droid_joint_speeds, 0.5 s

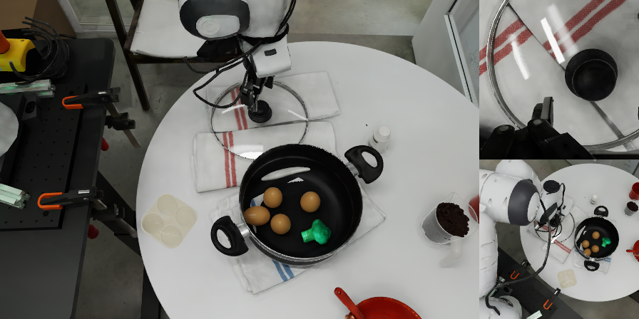R joints 25 46 -6 -122 17 169 38, 513 148 108, 1 1 -100, 56 83 1, 73. Camera 451 -351 765, 0 46 -89, 100 -6 -2

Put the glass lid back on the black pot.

[-0.01, 0.00, 0.02, -0.01, 0.01, 0.03, 0.00, 0.18]
